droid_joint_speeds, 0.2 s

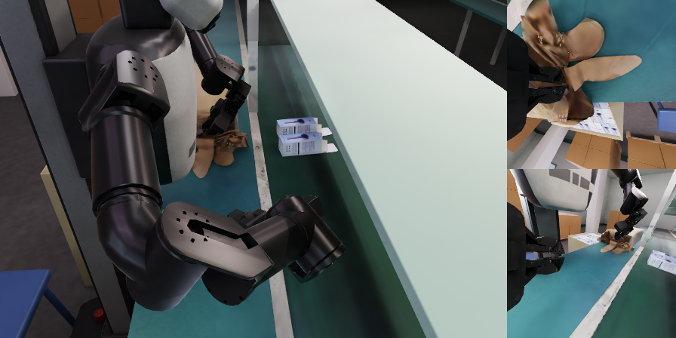R joints -55 -72 78 -117 -92 58 38, 175 -121 170, -42 78 -47, 39 -31 -87, 3. L joints -112 90 -162 -136 -33 42 -94, 89 453 90, -52 38 -77, -79 15 60, 3. Camera 181 -809 818, 6 81 -58, 100 -7 0

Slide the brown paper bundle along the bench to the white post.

[0.00, 0.00, 0.00, 0.00, 0.00, 0.00, 0.00, 0.96, -0.04, 0.09, 0.06, -0.18, -0.15, 0.05, -0.25, 0.96]
